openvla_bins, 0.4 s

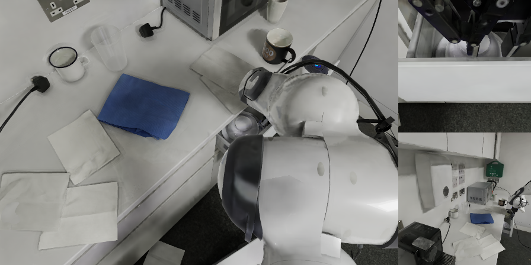R 235 -34 937, -12 38 92, 70 -62 35, 36. Camera 741, 0 -46 -89

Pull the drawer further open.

157 154 114 117 137 122 106
